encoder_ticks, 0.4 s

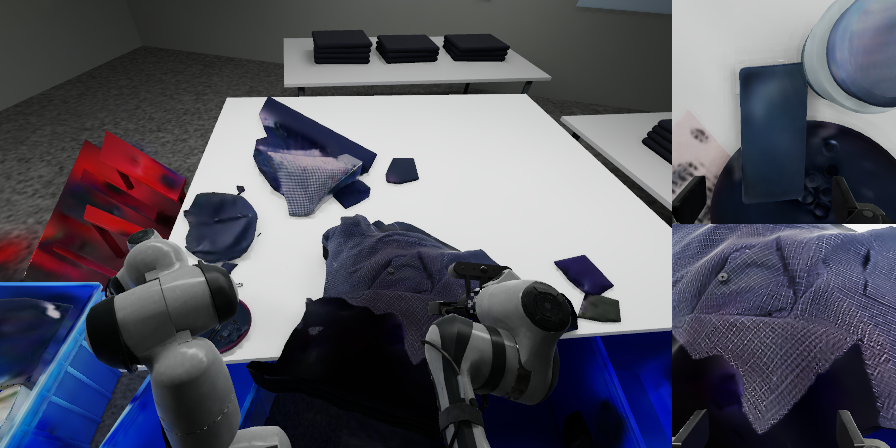R joints -5 -63 -6 -160 1 123 -10, 348 -261 395, 46 3 -89, 1 -100 -3, 89. L joints 17 21 22 -121 -11 139 -7, 452 569 98, 0 1 -100, 79 -61 -1, 89. Camera -61 8 1096, 69 5 -72, 9 -100 2
1992,1335,1975,230,2055,3452,1934,89,2242,2289,2295,675,1920,3632,1972,89

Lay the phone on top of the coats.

1992,1335,1975,230,2055,3452,1934,90,2243,2290,2293,667,1919,3641,1975,90
